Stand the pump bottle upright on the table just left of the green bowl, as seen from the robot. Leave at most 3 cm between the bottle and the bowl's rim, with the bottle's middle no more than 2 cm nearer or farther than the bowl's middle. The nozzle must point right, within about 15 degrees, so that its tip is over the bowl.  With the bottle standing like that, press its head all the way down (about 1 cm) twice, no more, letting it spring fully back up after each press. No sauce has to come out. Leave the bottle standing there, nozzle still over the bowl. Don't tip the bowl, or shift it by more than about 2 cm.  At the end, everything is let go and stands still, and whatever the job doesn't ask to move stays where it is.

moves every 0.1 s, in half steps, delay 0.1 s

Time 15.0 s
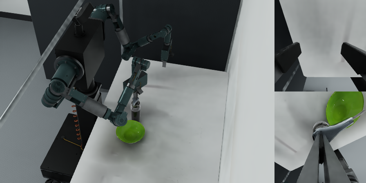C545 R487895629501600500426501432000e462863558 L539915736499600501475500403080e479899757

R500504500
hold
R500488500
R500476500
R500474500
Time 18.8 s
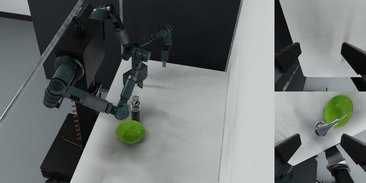C545 R487880629500600500426500432080e467852560 L539915736499600501475500403080e479899757

hold
hold
hold
hold
hold
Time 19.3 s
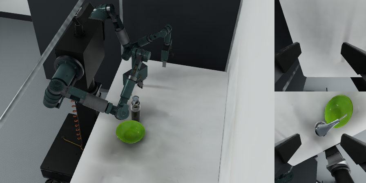C545 R487880629500600500426500432080e467852560 L539915736499600501475500403080e479899757

hold
hold
hold
hold
hold
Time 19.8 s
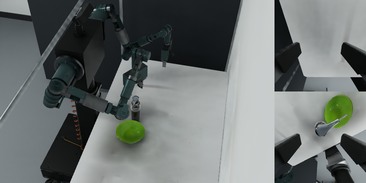C545 R487880629500600500426500432080e467852560 L539915736499600501475500403080e479899757

hold
hold
hold
hold
hold
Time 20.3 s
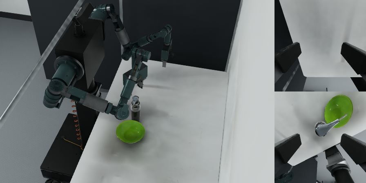C545 R487880629500600500426500432080e467852560 L539915736499600501475500403080e479899757

done
